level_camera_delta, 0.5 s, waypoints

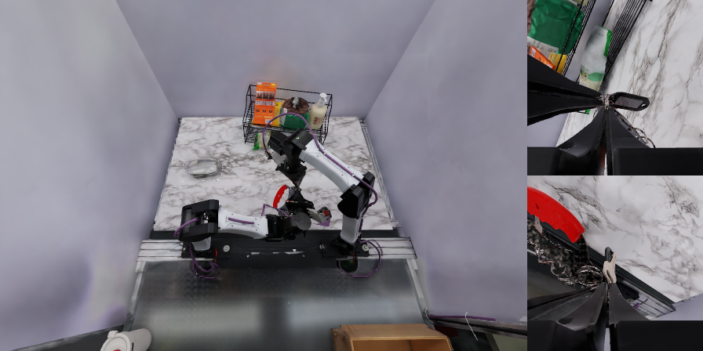R 138 754 383, 2 100 1, 68 -2 73, 3. L 147 760 344, 47 17 87, 41 83 -38, 1. Camera 956, 1 87 49, 100 -1 0

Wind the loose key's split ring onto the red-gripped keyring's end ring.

R502499504501504504497 L500506498502501506499
